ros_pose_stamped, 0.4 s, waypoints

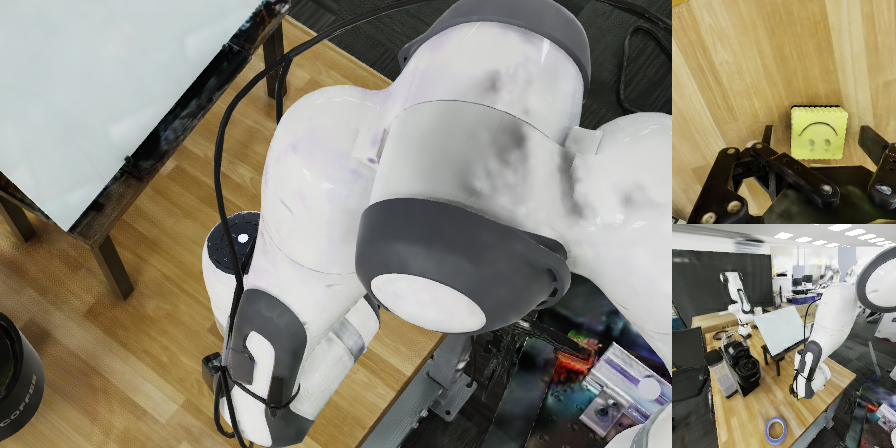R 458 27 10, 0 0 -100, 48 88 0, 88. Camera 204 352 1173, 20 -41 -89, -90 -44 0
pose: {position: {x: 0.4578, y: 0.0273, z: 0.0103}, orientation: {x: -0.248, y: -0.969, z: 0.000, w: 0.001}}
gripper: {position: 0.0880}

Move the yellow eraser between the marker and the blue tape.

pose: {position: {x: 0.4570, y: 0.0279, z: 0.1095}, orientation: {x: -0.248, y: -0.969, z: 0.001, w: 0.002}}
